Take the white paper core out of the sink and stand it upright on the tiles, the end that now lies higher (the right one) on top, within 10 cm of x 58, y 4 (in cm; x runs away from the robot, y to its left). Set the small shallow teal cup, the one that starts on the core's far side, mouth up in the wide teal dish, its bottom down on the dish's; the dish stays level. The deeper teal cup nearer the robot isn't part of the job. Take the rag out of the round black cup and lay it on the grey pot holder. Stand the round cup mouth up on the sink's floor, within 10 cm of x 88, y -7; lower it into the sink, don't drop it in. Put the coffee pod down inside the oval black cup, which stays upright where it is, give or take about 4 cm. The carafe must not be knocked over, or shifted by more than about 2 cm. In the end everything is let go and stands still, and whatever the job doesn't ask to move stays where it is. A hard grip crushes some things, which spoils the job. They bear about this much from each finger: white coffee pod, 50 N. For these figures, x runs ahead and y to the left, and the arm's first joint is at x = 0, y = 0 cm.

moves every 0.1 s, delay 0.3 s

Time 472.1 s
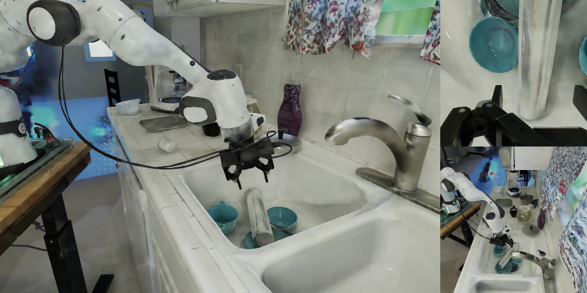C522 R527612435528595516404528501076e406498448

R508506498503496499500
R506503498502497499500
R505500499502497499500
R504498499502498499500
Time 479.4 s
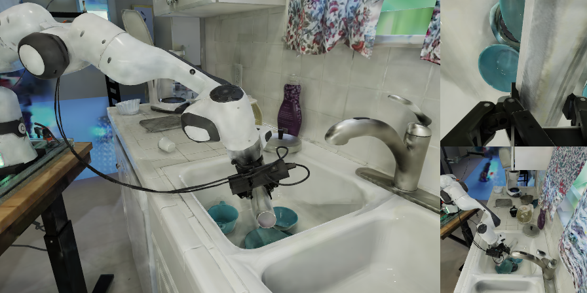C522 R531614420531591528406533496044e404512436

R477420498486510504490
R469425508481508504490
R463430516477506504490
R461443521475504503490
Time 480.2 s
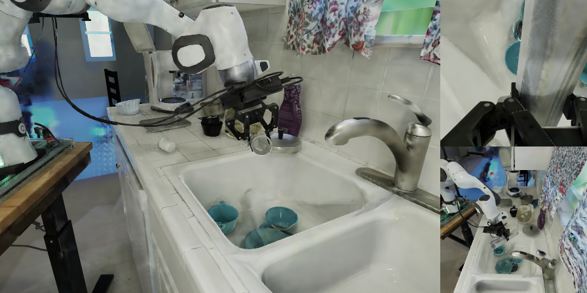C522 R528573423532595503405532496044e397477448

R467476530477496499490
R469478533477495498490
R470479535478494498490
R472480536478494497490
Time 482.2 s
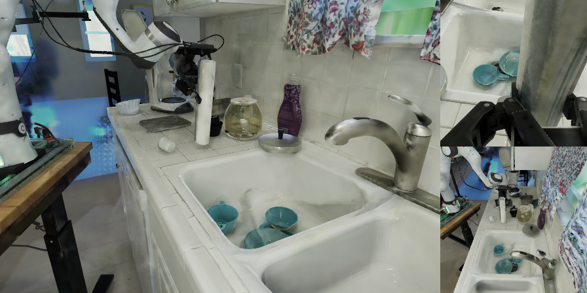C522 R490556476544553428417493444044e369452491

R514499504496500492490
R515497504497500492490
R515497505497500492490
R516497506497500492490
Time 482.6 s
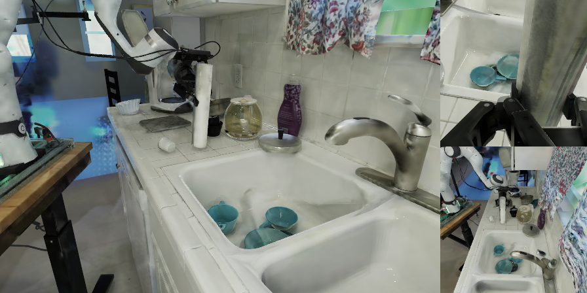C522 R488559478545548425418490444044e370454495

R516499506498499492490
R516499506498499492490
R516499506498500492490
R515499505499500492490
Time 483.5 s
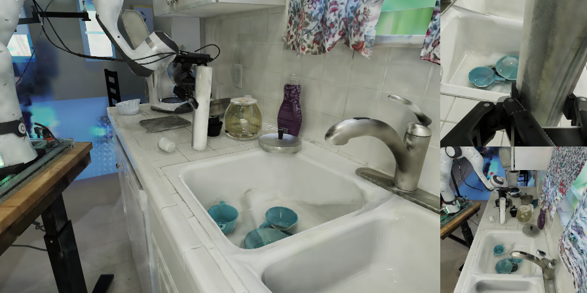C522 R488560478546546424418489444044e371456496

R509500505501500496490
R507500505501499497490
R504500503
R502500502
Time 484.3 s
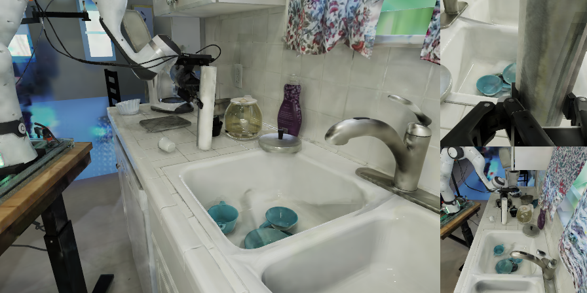C522 R492560479549542423417494444044e373458498

R500500501501500500536
R500500501501500500536
R499497498499500500529
R499495496499501500520
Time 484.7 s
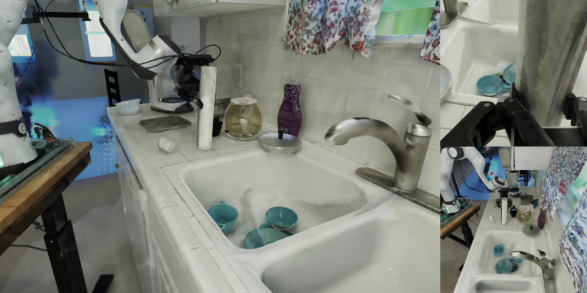C522 R492561480549542424417494444048e373458498

R499494496499501500511
R499494497
R498495498
R498496499
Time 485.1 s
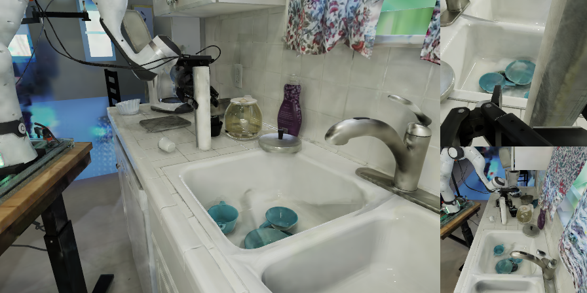C522 R492561480549543424418495444079e373458498

R497496499
R497496499
R497497500
R498498500
R498499500
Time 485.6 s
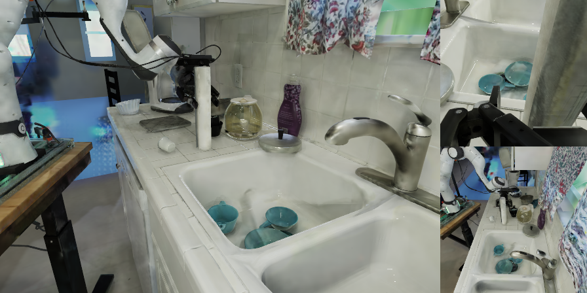C522 R492561479549542424417495444080e373458498

R492494510
R485488520
R476485529
R468486533502500502500
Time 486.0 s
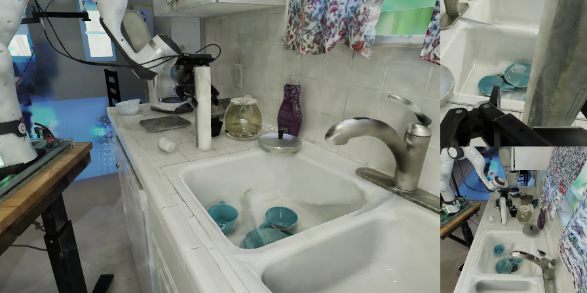C522 R492560480549542424417495444080e372458498

R459493527505500503500
R453500520507500504500
R448507507511500504500
R446511499513501502500
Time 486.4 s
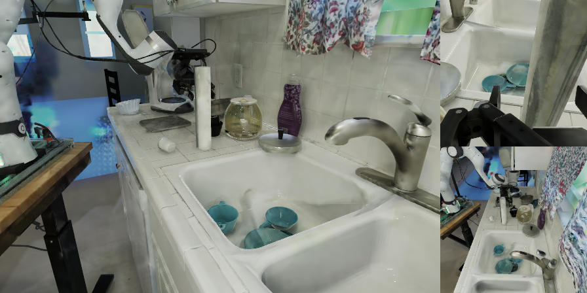C522 R488555488550541424418496443080e368455499

R449516486519504500500
R453520479523506498500
R463521469527508497500
R473521462529510496500
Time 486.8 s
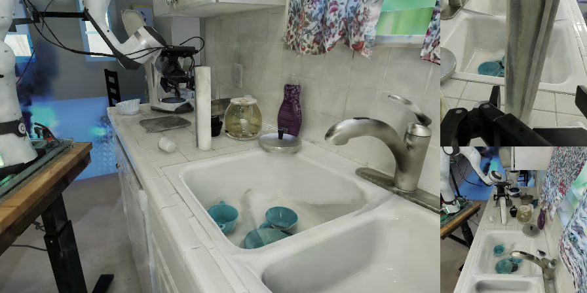C522 R475556492549547427418497443080e362450494

R484519457529512494460
R492517456528513493460
R498516457527512493460
R503515458525512492465
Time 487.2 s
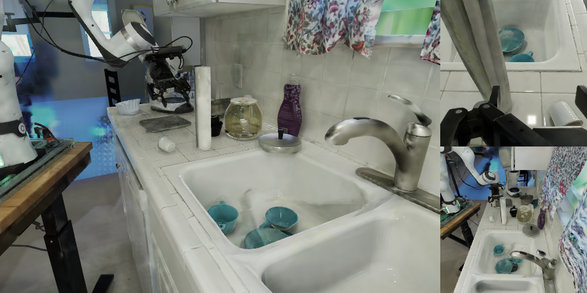C522 R466561483546561435414512451079e356444484

R507514458524512492475
R509513459523512492484
R512512460522512492493
R514512460521512492500
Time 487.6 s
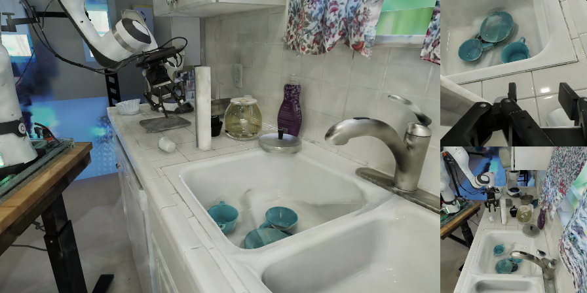C522 R465565468542573446410527467045e355441474

R517514461521512492500
R520517461520513493500
R523521462520514494500
R528523463519514494500
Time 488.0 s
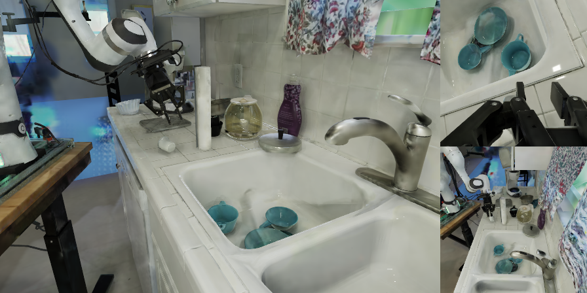C522 R468568455542580458409539485033e356441469

R534525465518513494500
R538527465517512494500
R541529468517512495500
R543531470516512495500
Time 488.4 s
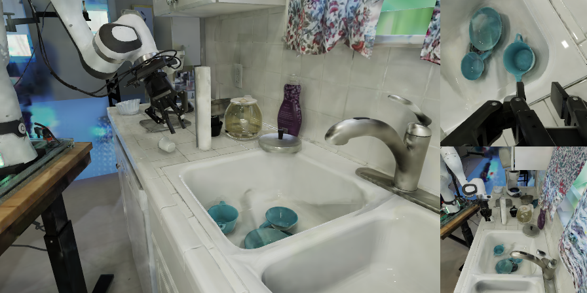C522 R472571444541586469411545507033e361444467

R544532473516512495500
R546533475515512495500
R547535478515511495500
R549536480515511495500
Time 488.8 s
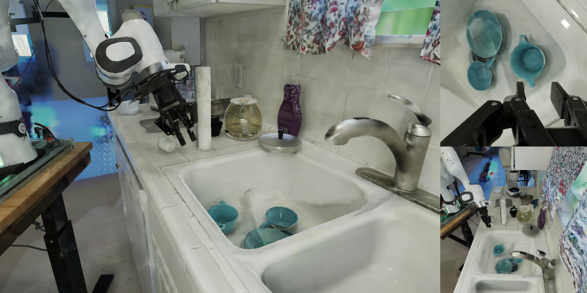C522 R481578435541588478415546527033e371449462

R549537483514512496500
R550538485514512496500
R550540488513512497500
R549541489513511498500
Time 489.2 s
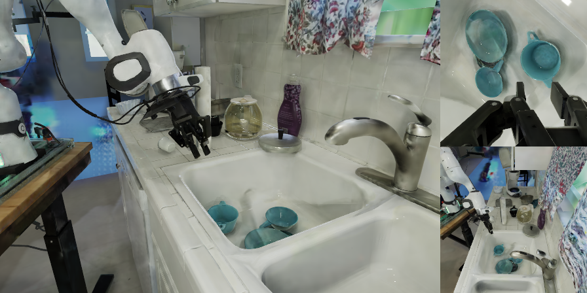C522 R491585429541590485421543543033e380456453

R549541490512511499500
R549541491512511499500
R549541493512512500500
R549541494512512500500
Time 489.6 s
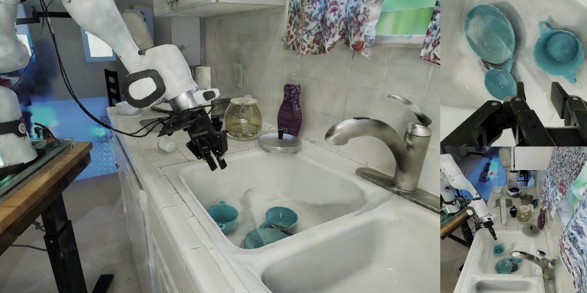C522 R502594426542590491428539557033e388467446

R549541496511512500500
R549542497511512500500
R548543498511513500500
R548543498510513500500
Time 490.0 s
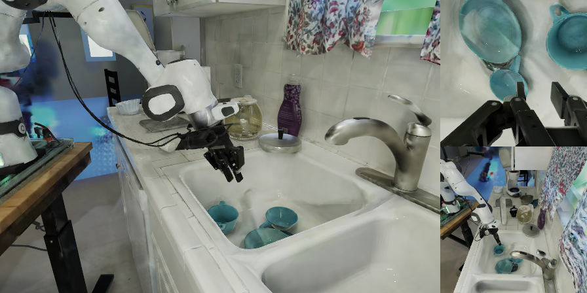C522 R514602425540591495433533566033e396479442

R537534498508510499500
R535532499507509499500
R532530500507509499500
R530529500507509500500
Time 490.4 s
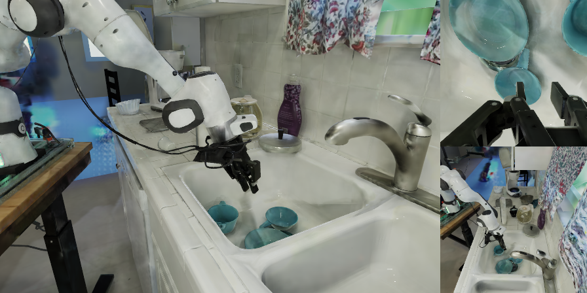C522 R525611425539592499439527574033e402493441

R524524499505507500500
R521523499505507499500
R518522498505507499500
R516521498505506500500
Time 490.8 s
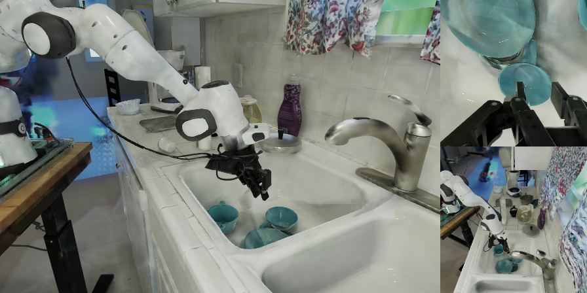C522 R532617426538592501442523578033e405504442

R514520498504506500500
R513519498504506499500
R512518499504506499500
R511518499504505500500
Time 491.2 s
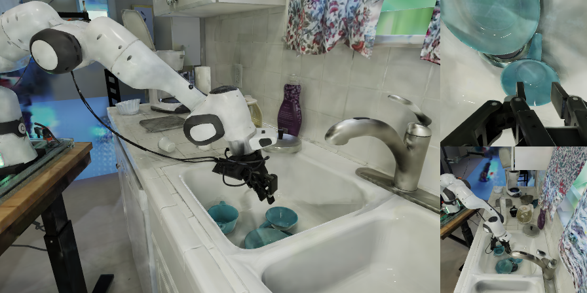C522 R536620427538593502445521581033e407513443

R510517498504505500500
R508515497503505499500
R506514497503505499500
R503513497503504499500
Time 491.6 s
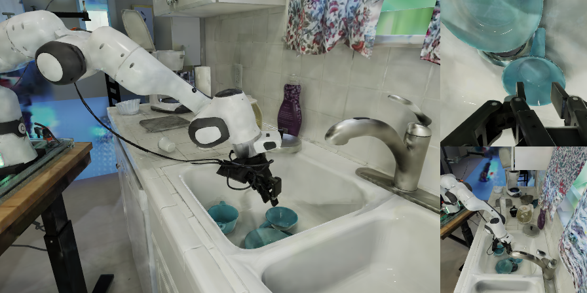C522 R539622427537593503446519582033e407519444

R501512497503504499500
R500511497503503500500
R499511498503503500500
R499509498502503500500
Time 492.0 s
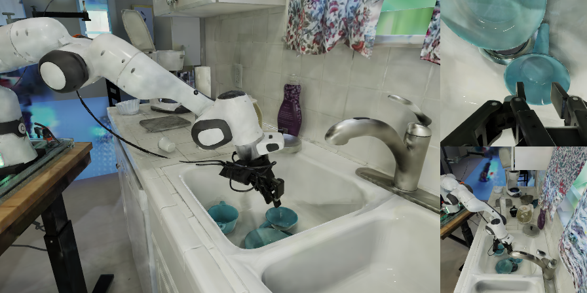C522 R541623427538593503447519582033e407524445

R500507498
R500503499
hold
hold
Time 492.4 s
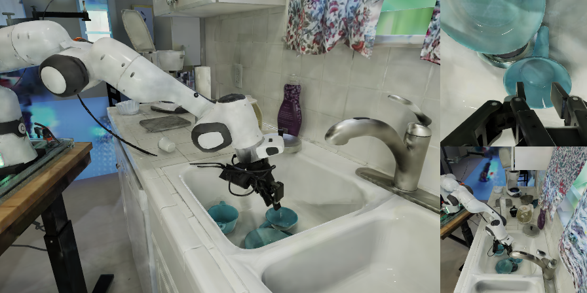C522 R541625427538593503449518584033e407526446

hold
hold
hold
hold
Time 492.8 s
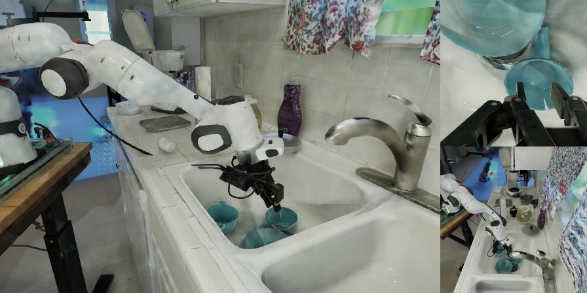C522 R541626427538592503450518585033e407528446

R492509497499500502500
R485519494498499504500
R481528492497499505500
R480533490497499505500
R486531492497499503500
R492526494497499502500
R498518495497499500500
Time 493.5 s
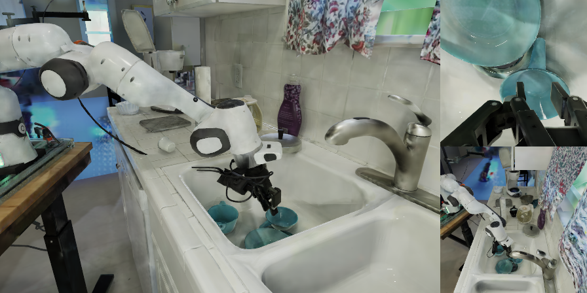C522 R538630426536593503449516585033e407529445

R502513495497499500500
R504509496497499500500
R504507497497498500500
R504505498497498499500e497519506
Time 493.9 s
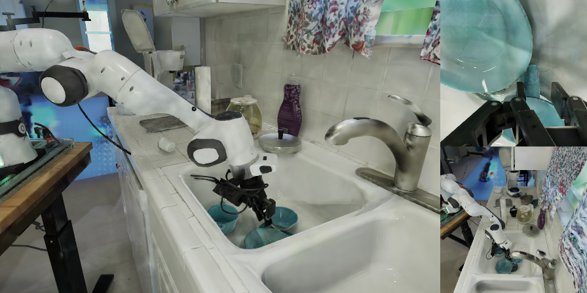C522 R535637426533594503449515585033e406533445

R502504498497498499500e498513505
R501504497497498499467
R500504497497498500467
R500504497498498500470
